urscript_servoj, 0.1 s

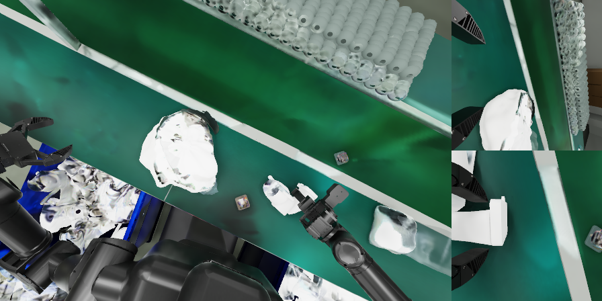R joints 81 -92 -59 -140 -139 6 -68, 324 -312 37, 28 -12 -95, -39 -92 0, 74. L joints 25 35 74 -124 5 51 -98, 263 533 215, 70 -43 -57, -52 -86 2, 94. Camera 277 92 880, 15 -5 -99, 33 -94 9
servoj([1.4207, -1.6095, -1.0277, -2.4436, -2.4242, 0.1048, -1.1907]) # right
rq_move(54) # right
servoj([0.4365, 0.6029, 1.2895, -2.1556, 0.0859, 0.8818, -1.7067]) # left
rq_move(0) # left

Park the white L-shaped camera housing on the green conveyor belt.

servoj([1.4395, -1.6290, -1.0110, -2.4199, -2.4030, 0.0832, -1.1670]) # right
rq_move(164) # right
